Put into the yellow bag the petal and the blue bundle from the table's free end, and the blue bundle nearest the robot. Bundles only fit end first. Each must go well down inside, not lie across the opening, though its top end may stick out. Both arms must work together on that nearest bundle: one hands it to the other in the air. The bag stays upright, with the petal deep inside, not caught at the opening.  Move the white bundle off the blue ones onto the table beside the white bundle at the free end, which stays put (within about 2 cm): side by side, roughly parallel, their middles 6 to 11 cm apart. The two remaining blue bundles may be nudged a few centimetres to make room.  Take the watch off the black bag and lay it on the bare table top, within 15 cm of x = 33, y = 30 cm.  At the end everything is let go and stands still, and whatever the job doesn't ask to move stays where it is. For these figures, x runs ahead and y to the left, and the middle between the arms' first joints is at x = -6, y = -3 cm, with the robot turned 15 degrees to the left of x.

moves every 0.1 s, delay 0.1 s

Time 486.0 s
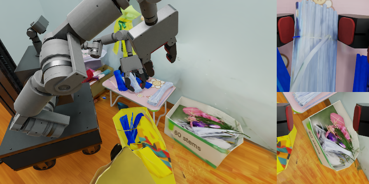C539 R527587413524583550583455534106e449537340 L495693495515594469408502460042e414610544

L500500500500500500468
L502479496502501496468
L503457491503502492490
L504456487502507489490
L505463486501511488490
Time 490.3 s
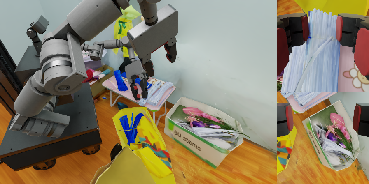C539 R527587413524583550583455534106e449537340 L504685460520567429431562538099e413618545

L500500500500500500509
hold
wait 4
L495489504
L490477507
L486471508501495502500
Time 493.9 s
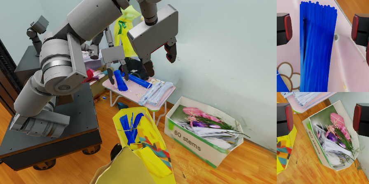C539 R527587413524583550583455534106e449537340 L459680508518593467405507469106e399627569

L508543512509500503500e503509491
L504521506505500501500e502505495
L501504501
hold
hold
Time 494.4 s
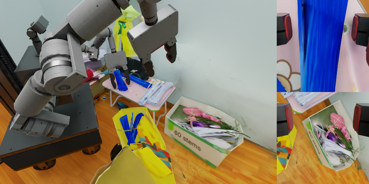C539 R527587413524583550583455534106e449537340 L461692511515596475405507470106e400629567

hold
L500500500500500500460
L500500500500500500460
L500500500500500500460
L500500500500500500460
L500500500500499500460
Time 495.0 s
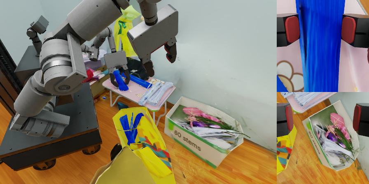C539 R527587413524583550583455534106e449537340 L461691511516596475405508470043e400629567

L500500500500500500467
L500500501500500500470
L500500500500500500471
L500500500500500500471
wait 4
L510500499500494501490e504498495
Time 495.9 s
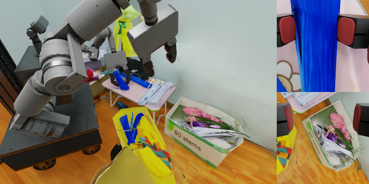C539 R527587413524583550583455534106e449537340 L461691511515596475405507469039e401629565

L532499496500482501490e512495483
L546497495500475500490e517493475
L537497496500480499490e513494480
L516498498500491499490e505498492
L504499499
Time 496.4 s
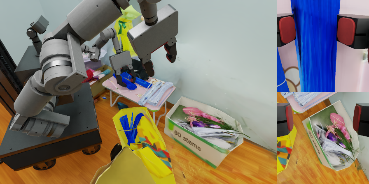C539 R527587413524583550583455534106e449537340 L476691509522596480419506442038e406627558

hold
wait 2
L500500500500500500540
L500500500500500500540
L500500500500500500540
L500500500500500500535
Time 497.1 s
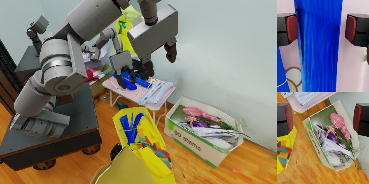C539 R527587413524583550583455534106e449537340 L477690509522596481419507442072e406627558

L499500500500500500540
L500500500500500500510
hold
hold
hold
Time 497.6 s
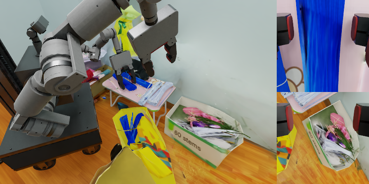C539 R527587413524583550583455534106e449537340 L477691509522596481419507442106e406626558

hold
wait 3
L498486502
L497472503501501500500
L498470510504505498500
L497473517507509497500
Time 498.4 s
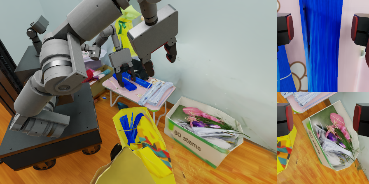C539 R527587413524583550583455534106e449537340 L476682511522596482417509445106e407621558

L497478520508511497500e503489498
L498480521509511496500e502493497
L498482522509511496500
L498482522509511496500
L498490512505506498500
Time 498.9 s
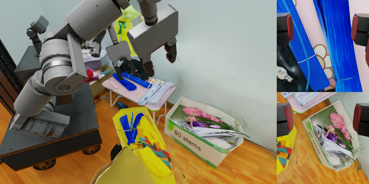C539 R527587413524583550583455534106e449537340 L474671522526596493409523466106e408615559

L499498503
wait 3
L501501501500499500500e500500500
L503502504500495500500e501501499
L505503508500489500500e502502496
L507505513500483500500e502502494
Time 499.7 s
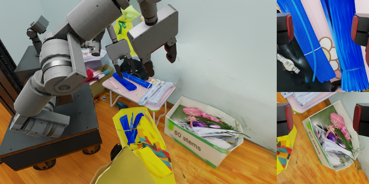C539 R527587413524583550583455534106e449537340 L475671525527596496411523460106e408614559

L508506516500479500500e503503493
L509506518501476499500e504503491
L510506520501473498500e504504490
L509506522501471497500e504504490
L509505524502470496500e504504490
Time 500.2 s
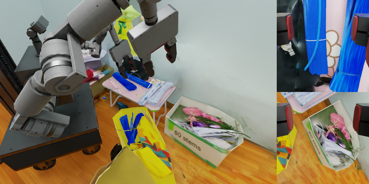C539 R527587413524583550583455534106e449537340 L480675535528596510440525424106e410616554

L508504524502470495500e504504489
L507502523501471494500e503505489
L507500522501472493500e503505489
L506499520502474492500e503504489
L504499518502476493500e503503490
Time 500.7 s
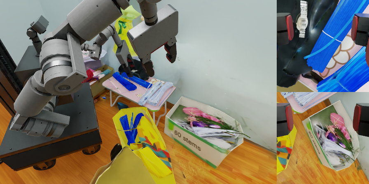C539 R527587413524583550583455534106e449537340 L484676548529592528491531405106e412618549

L503497516502479493500e502502491
L503497513501484494500e501503494
L502498509501489495500e501502496
L501498505501493497500e500501497
Le500500498
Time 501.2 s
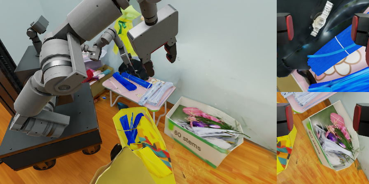C539 R527587413524583550583455534106e449537340 L485675554528588537520533408106e412619546

hold
hold
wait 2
L501503502500501500460
L502506504501503501460
L502507504501503501493
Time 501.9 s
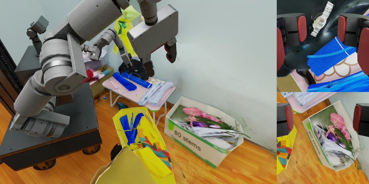C539 R527587413524583550583455534106e449537340 L485676554528588537518533407057e412619546

L502506503500502501500
L501506504500502501511
L502505503501502501500
L501504502
L501503502500501501509
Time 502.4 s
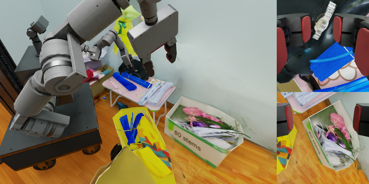C539 R527587413524583550583455534106e449537340 L486678556528588538515535407061e412621548

L501504502500502501500
L501504502
L501503502
L501502501501501500510
L501502501
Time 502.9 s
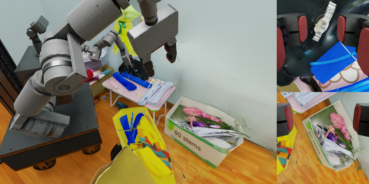C539 R527587413524583550583455534106e449537340 L487680557528588537513535407061e411621549

L500503501
L500502502500501501500
L500502502500501501507
L501502501
L501502501500501500500
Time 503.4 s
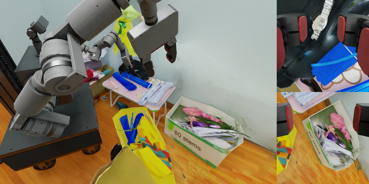C539 R527587413524583550583455534106e449537340 L487681558528588537511536407057e411622549

L501502501
L501502501500501501506
L500502501
L500502501e500506497
L501502501501501500500e500506497
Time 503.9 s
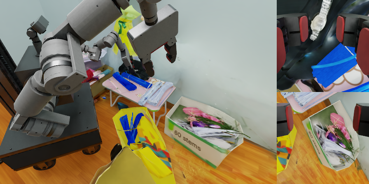C539 R527587413524583550583455534106e449537340 L487682559528589537509536407051e411622549

hold
hold
hold
hold
hold
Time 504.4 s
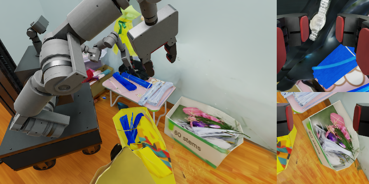C539 R527587413524583550583455534106e449537340 L487683559528588537508536407054e411623549

hold
hold
L500500500500500500505
L500500500500500500505
hold
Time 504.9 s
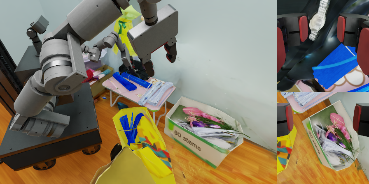C539 R527587413524583550583455534106e449537340 L487683559528588537508537407060e411623549

hold
hold
L500500500500500500505
L500500500500500500506
hold
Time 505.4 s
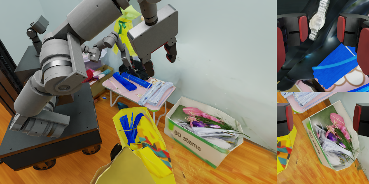C539 R527587413524583550583455534106e449537340 L487683559528588537508537407060e411623549

hold
hold
L500500500500500500505
L500500500500500500506
hold
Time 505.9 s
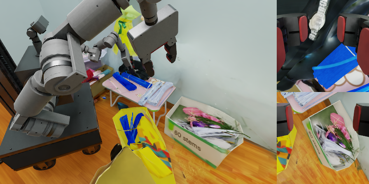C539 R527587413524583550583455534106e449537340 L487683559528588537508537407059e411623549

hold
hold
L500500500500500500508
L500500500500500500506
hold
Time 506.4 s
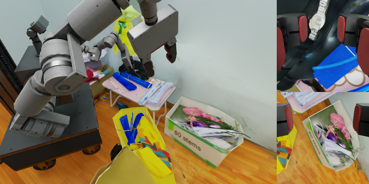C539 R527587413524583550583455534106e449537340 L487683559528588537508537407058e411623549

hold
L500500500500500500506
L500500500500500500506
hold
hold
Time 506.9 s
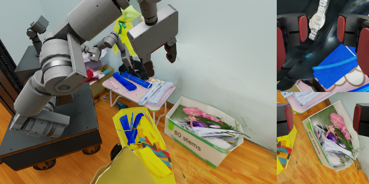C539 R527587413524583550583455534106e449537340 L487683559528588537509537407050e411623549

L500500500500500500505
L500500500500500500508
hold
hold
hold
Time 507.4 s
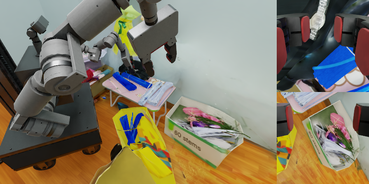C539 R527587413524583550583455534106e449537340 L487683559528588538509537407049e411623549

L500500500500500500507
hold
hold
hold
L500500500500500500507
